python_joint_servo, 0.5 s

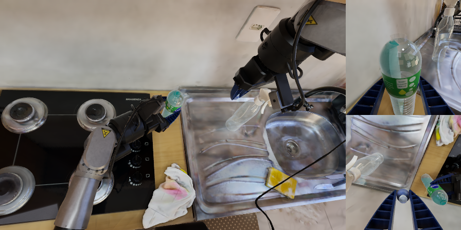R joints 51 -166 -71 -81 52 -77 -63, 427 -119 269, 0 1 -100, -31 95 1, 24. L joints -18 26 -11 -89 -82 -45 -13, 471 38 113, 50 -84 -19, -86 -51 0, 57. Camera 153 198 711, 42 -23 -88, -11 -97 21
right.servo_j([0.888, -2.896, -1.238, -1.416, 0.909, -1.337, -1.104])
right.gripper.move(0.024)
left.servo_j([-0.306, 0.458, -0.189, -1.546, -1.438, -0.784, -0.227])
left.gripper.move(0.057)

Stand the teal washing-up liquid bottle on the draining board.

right.servo_j([0.886, -2.897, -1.235, -1.416, 0.907, -1.335, -1.105])
right.gripper.move(0.000)
left.servo_j([-0.306, 0.484, -0.221, -1.658, -1.525, -0.739, -0.380])
left.gripper.move(0.016)
